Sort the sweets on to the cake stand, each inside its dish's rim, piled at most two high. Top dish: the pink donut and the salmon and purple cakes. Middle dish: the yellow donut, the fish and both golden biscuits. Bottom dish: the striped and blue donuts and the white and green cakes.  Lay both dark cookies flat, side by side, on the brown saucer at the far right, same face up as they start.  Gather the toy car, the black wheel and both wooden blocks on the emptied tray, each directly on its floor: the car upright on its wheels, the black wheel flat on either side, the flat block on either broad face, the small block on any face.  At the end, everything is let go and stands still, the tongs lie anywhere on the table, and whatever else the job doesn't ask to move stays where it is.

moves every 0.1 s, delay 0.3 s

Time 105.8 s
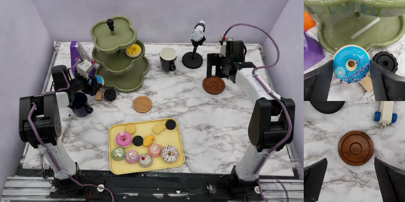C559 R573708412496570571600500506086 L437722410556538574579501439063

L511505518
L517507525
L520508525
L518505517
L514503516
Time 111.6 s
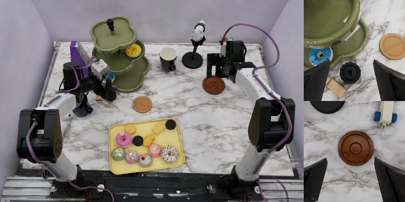C559 R573708412496570571600500506086 L457710399567539563567503426079

L527507464494510504500
L533508459494512505500
L526508465495510504500
L524508464495509505500
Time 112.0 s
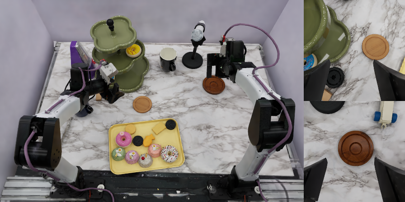C559 R573708412496570571600500506086 L468708391574541554558502419079

L523510464495509505500
L530511458495511506500
L523511465495509505500
L521512465496509505505
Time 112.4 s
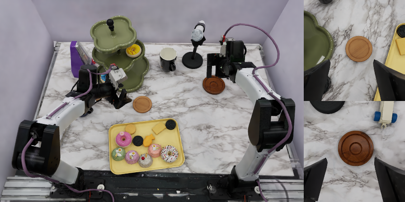C559 R573708412496570571600500506086 L476706383578543545549502413079

L520514465496509506505
L526514459496511507500
L520512465496509506500
L518513466497508506500
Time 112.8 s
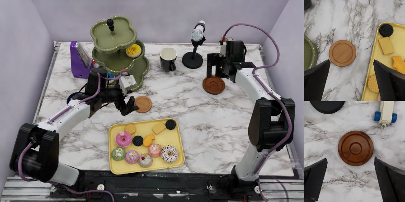C559 R573708412496570571600500506086 L485707375582546535538502408081

L517515466497508506500
L524516460498510506500
L518514466498508506500
L516515467498507506500
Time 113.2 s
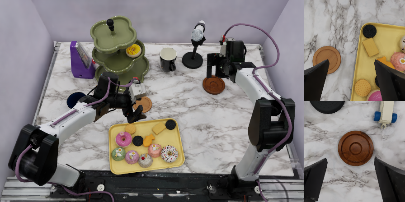C559 R573708412496570571600500506086 L494708366584549524527501404083

L515516468498506506500
L520518462498508506500
L515517467498507506500
L514519468498506506500
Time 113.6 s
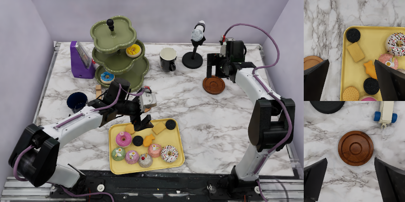C559 R573708412496570571600500506086 L502709356585551515516502401083

L514521469498505506500
L519525463498506506500
L514524470497504505500
L513524475498502505500
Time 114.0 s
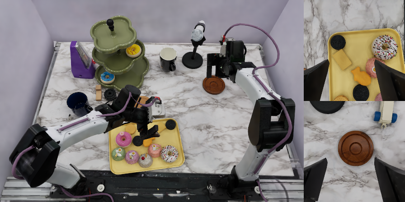C559 R573708412496570571600500506086 L509711347584553506505503400083

L511522480499501504500
L512521478499501504500
L510521479499501503500
L505517485499499503500
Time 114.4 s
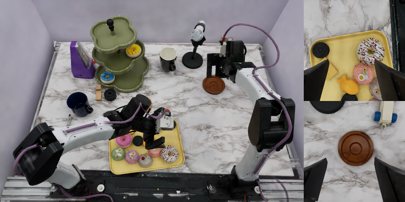C559 R573708412496570571600500506086 L515715337583556499497502400083

L503516489499498502500
L503514491499498502500
L503515490499498502500
L502516490499498503500
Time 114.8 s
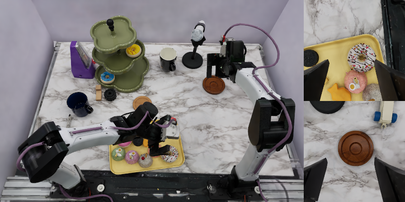C559 R573708412496570571600500506086 L520718331582557495493502400083

L501516490499498503500
L501515491499498503500
L500515491499497502500
L499514493499497502500
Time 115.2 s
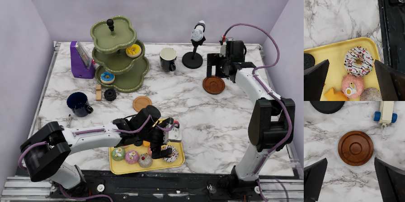C559 R573708412496570571600500506086 L522719329582557495492502400083

L497513495499497502500
L497511497499497502500
L496510498499498502500
L496510497499498502500
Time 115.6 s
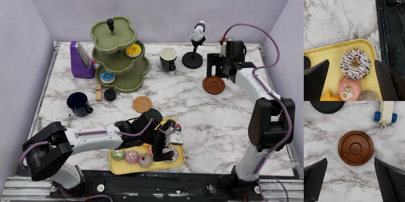C559 R573708412496570571600500506086 L523720327582557494492502400083

L495511497499498503500
L496510497499498503500
L497507498
L499503499
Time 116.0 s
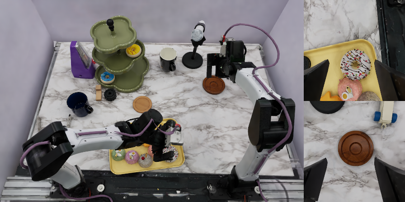C559 R573708412496570571600500506086 L523721327582557495492502400083

hold
hold
hold
hold
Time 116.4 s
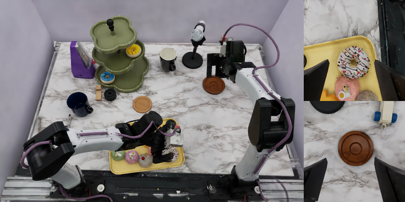C559 R573708412496570571600500506086 L522723327580559496494501400083

L500508498
L500515497499501499500
L500521496
L501516498
L503510499
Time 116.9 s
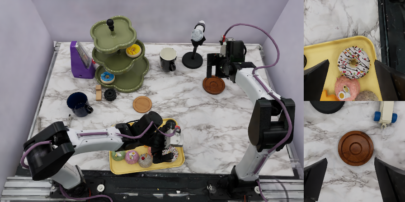C559 R573708412496570571600500506086 L522724327580559496494501400083

L505504500501501497500
L504506500501501497500
L503506499
L502506500
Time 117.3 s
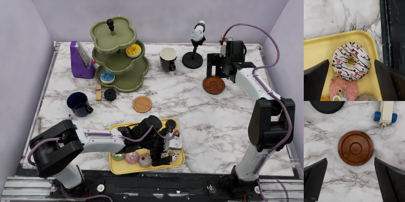C559 R573708412496570571600500506086 L521730326580560495494500400083

L502505500
L502505500
L501506500
L501506500
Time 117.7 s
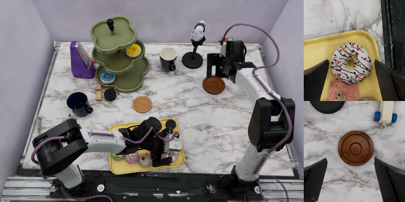C559 R573708412496570571600500506086 L521732326581559496494501400083

L501503500
hold
hold
hold
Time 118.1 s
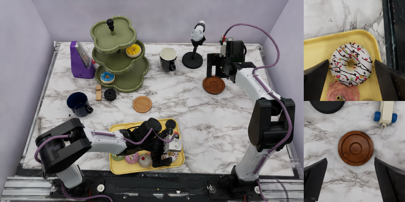C559 R573708412496570571600500506086 L521734326581559496494501400083

hold
L500500499499501500460
L500500499499501500460
L500500499499501500460
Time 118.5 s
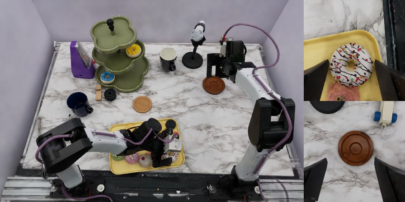C559 R573708412496570571600500506086 L522734326581559496494501400083

L500500499499501500460
L500500500500501500460
L500500500500501500460
hold
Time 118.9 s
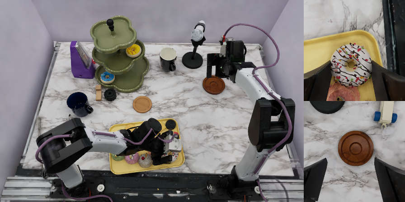C559 R573708412496570571600500506086 L522734326581559495494501400065

hold
hold
hold
hold
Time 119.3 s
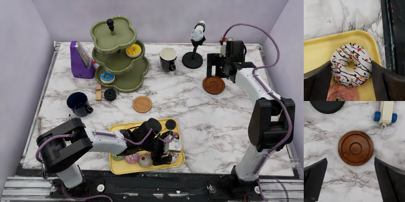C559 R573708412496570571600500506086 L522734325581558494493500400065

L500495501
L500489502501499501490
L500478502
L500467502
L500450505501495498490
L500438507502492496490
L497437515502484495490
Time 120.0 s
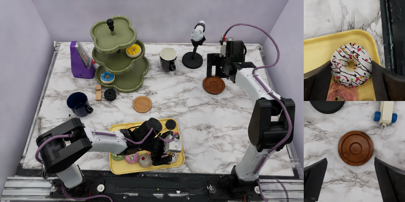C559 R573708412496570571600500506086 L521734325580560494493499400065

L494442523501478495490
L490456533499473496490
L488466540499470496490
L487474546499469495490
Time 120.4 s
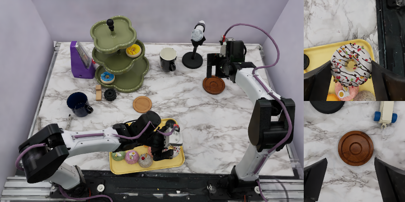C559 R573708412496570571600500506086 L522717327583555499498502400065

L487476549501468493490
L488476550503468491490
L490475551505468489490
L492475551507468488490
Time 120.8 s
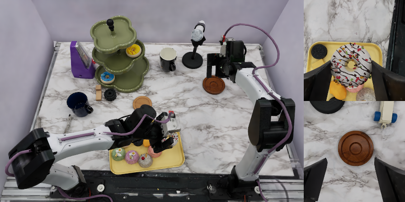C559 R573708412496570571600500506086 L519710336582554518521501402065

L491478551508468488490
L490484550508468489490
L488490550507468490490
L487495549507467490490
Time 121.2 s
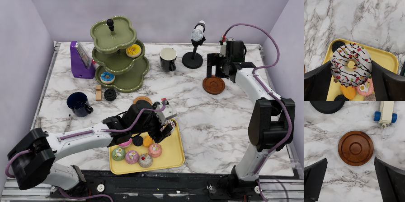C559 R573708412496570571600500506086 L516707348578549539545501411065

L485495548507467490490
L485494547509466490490
L484492547509466490490
L483491547510466491490
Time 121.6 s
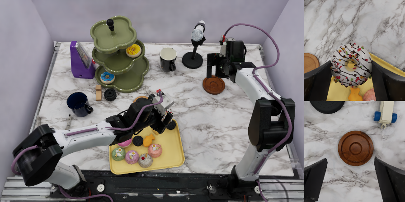C559 R573708412496570571600500506086 L515707360568543560566502425065

L484489547511466490490
L485484549513466490490
L486479550514466489490
L485478550515465489490
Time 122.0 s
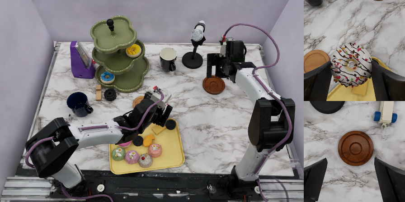C559 R573708412496570571600500506086 L511713371548539579584504446065

L484479548515465490490
L482482547515465491490
L480485545514466492490
L479486544514466492490
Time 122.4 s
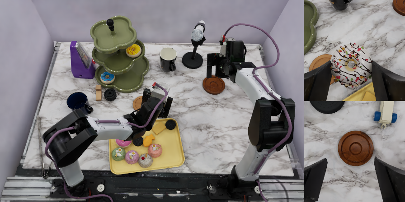C559 R573708412496570571600500506086 L509714384527530591595506470065

L478487544514465493490
L478489543514465494490
L477491542513466495490
L475494541513466496490
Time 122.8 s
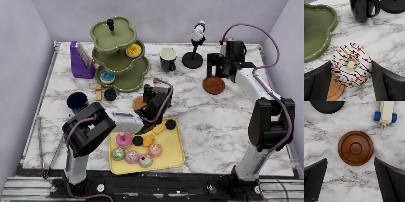C559 R573708412496570571600500506086 L507716396502521598600506496065

L475496541512466497490
L479494528510474497490
L479495523508477499490
L480494518507479500490
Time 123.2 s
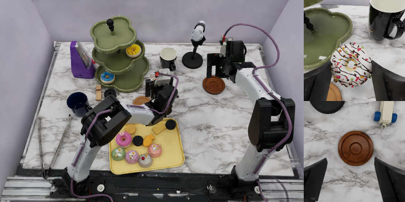C559 R574708412496570571600500506086 L504717408480513597598504520065

L484493521507480500490
L485496518506482500490
L484497509503486501490
L486496507503488501490
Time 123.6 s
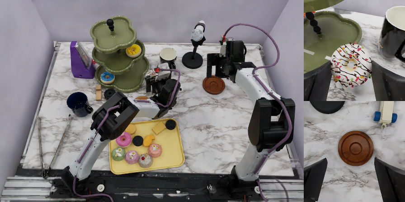C559 R574708412496570571600500506086 L501719417462507592593501537065

L489494506503489500490
L491494508504489500490
L490497507503490500490
L489498506502490501490
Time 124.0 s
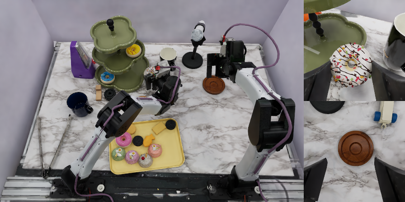C559 R574708412496570571600500506086 L499721422454504589589502546065

L489498506502490500490
L490496505502491500490
L491495502502492500490
L492495500501494500490
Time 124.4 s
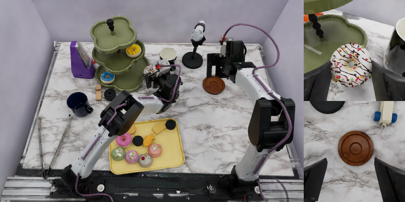C559 R574708412496570571600500506086 L498722425449502586586501551065

L493494499501494499490
L494494499501495499490
L494494499501495499490
L494495498501495499490
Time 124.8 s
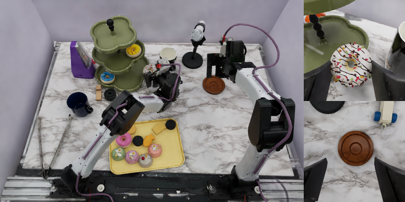C559 R574708412496570571600500506086 L497722426448502585585502552065

L494495499501495499490
L496497499501497500490
L498498499
hold
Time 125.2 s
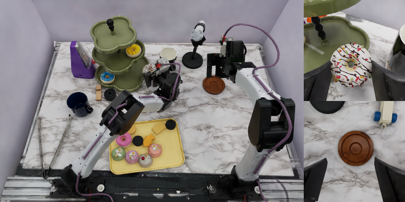C559 R574708412496570571600500506086 L497721426446501584584501554065

hold
hold
hold
L501502500
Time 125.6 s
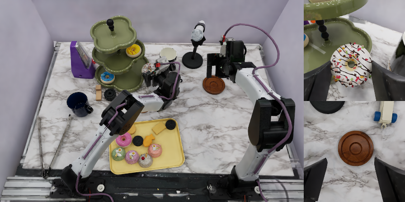C559 R574708412496570571600500506086 L496720426443501582582500557065

L501503500
L501503500
L501503500
L495505506
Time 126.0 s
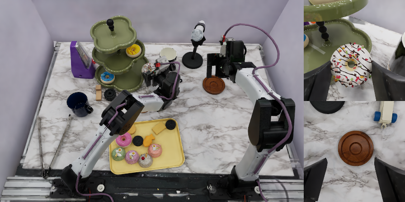C559 R574708412496570571600500506086 L496719426443501582582499557065

L489506513499500500490
L484508520
L481508525
L488505521
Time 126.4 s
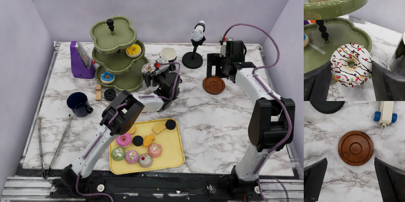C559 R574708412496570571600500506086 L495720426443501582582500557065

L492503519
L496502516
L499501514
L498502513
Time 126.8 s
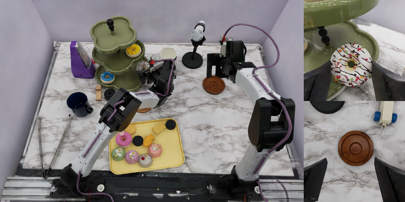C559 R574708412496570571600500506086 L488724433441501580580501559065

L498503512
L496503512
L497502510
L499503508
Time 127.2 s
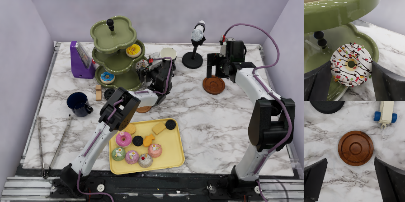C559 R574708412496570571600500506086 L487725436442501581581501558065

L500503507
L501503507
L501503506
L501501505
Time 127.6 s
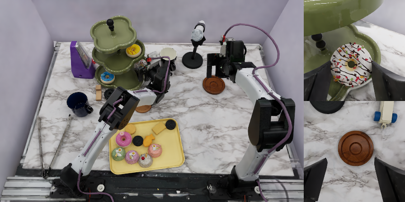C559 R574708412496570571600500506086 L486726437442501581581501558065

L501499504
L502498504
L502498504
L502498504
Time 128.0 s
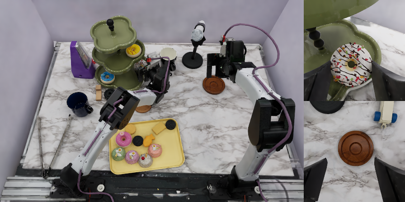C559 R574708412496570571600500506086 L486727438442501582582502558065

L501498503
L501500502
hold
hold
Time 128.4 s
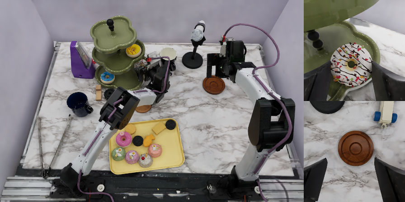C559 R574708412496570571600500506086 L486727439443501582582501557065

hold
L500500500500500500515
L500500500500499500515
L500500500500499500514
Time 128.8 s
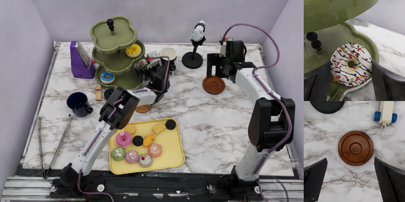C559 R574708412496570571600500506086 L486727439443501582582500557065

hold
hold
L499501499
hold
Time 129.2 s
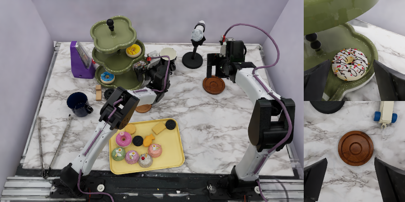C559 R574708412496570571600500506086 L487727439443501582582500557079

hold
hold
hold
hold
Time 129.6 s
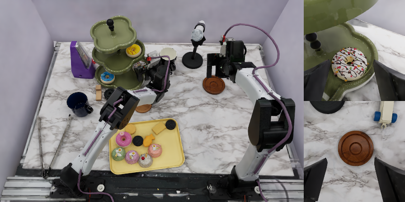C559 R574708412496570571600500506086 L487727439443501582582500557079

L505495493
L510489487500501500500
L517485476
L524481465
L527474465
L531462463502506496500
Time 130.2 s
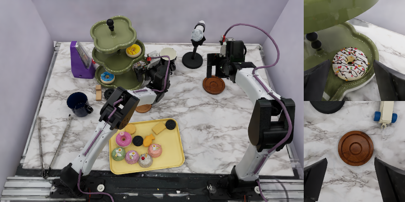C559 R574708412496570571600500506086 L486728439443502582582501557079

L528457463502510493500
L519462468500510493500
L521465468499515492500
L524473467496520492500
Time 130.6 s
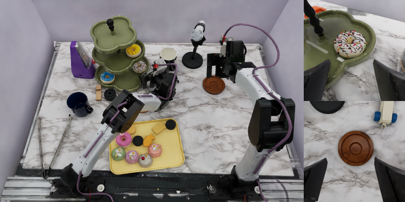C559 R574708412496570571600500506086 L494728427446504584584506553079

L524483461493525494491
L526484460492527494491
L526483461492528493488
L525483463492529493494
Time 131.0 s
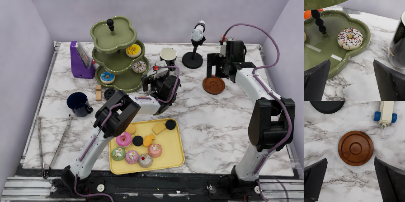C559 R574708412496570571600500506086 L497722419457509590590504543078

L522485463491529494491
L521487463491529495494
L521488462490529496490
L521490460490530497494
